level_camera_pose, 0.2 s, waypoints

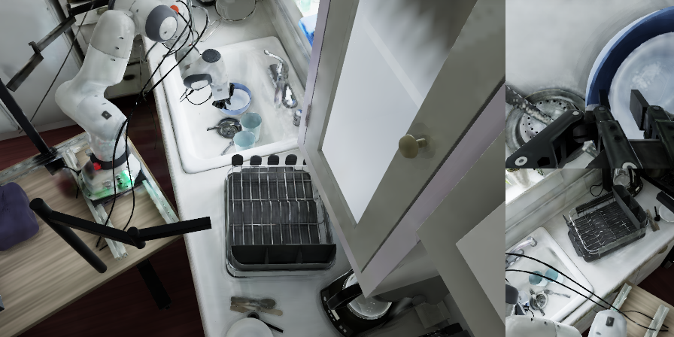R -122 1333 1192, 10 98 17, 58 -19 79, 27. Camera 1201, 0 84 54, 100 0 0
R469833548510598517558481579027

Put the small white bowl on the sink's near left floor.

R471838549512598517557479579000
